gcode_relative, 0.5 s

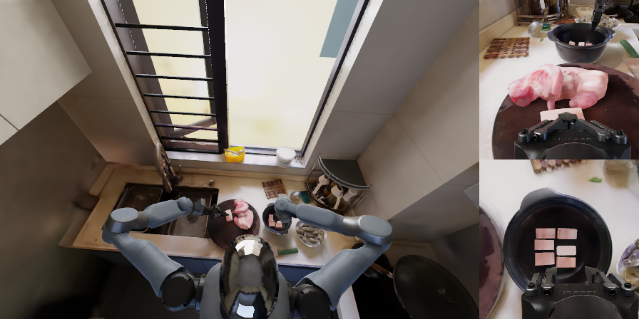R 413 -209 313, 15 -12 -98, 0 -99 12, 44. L 445 117 280, 15 -80 -57, -98 -18 0, 0. Camera -56 25 1433, 64 4 -76, 8 -100 2

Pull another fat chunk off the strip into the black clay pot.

T1 G91 G1 X-0.3 Y0.5 Z9.5 A0.0 B0.0 C0.0 S44.1
